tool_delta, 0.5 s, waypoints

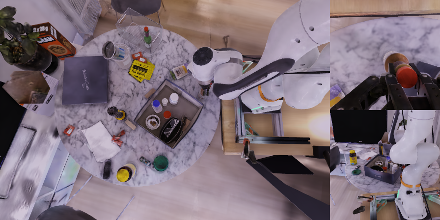R 228 837 270, 29 96 -2, -7 0 -100, 27. Camera 996, 0 98 18, 100 0 0

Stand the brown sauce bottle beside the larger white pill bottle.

R516517373500497501473
